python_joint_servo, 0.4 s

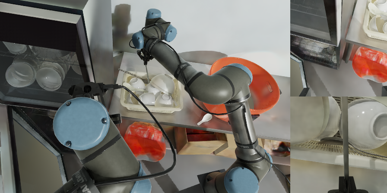R joints -65 -138 -43 -93 95 -152, 760 -69 177, -13 7 -99, 7 100 6, 6. L joints -62 -37 -113 -96 79 26, 262 232 430, 46 1 -89, 0 -100 -1, 88. Camera 5 184 932, 54 -21 -82, -21 -97 11
right.servo_j([-1.142, -2.413, -0.751, -1.623, 1.661, -2.646])
right.gripper.move(0.006)
left.servo_j([-1.074, -0.641, -1.971, -1.681, 1.379, 0.451])
left.gripper.move(0.088)

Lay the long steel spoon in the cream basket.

right.servo_j([-1.049, -2.288, -0.913, -1.657, 1.636, -3.096])
right.gripper.move(0.000)
